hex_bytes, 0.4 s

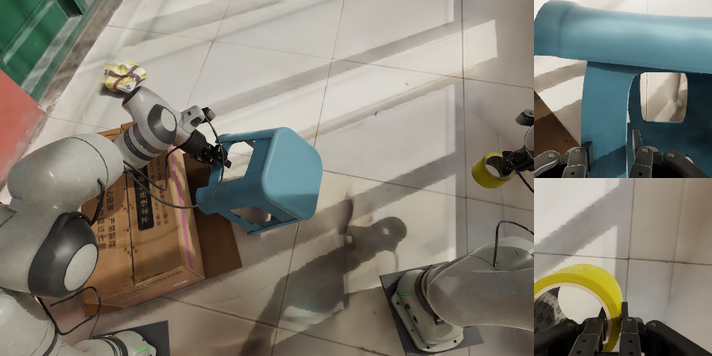R 695 885 418, 0 100 0, 98 0 -17, 15. L -175 915 471, 55 82 -13, 80 -57 -19, 40. Camera 1166, -3 91 42, 100 4 0

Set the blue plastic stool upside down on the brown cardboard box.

90C676689800800800FF080385F81285F7F57F7FFD
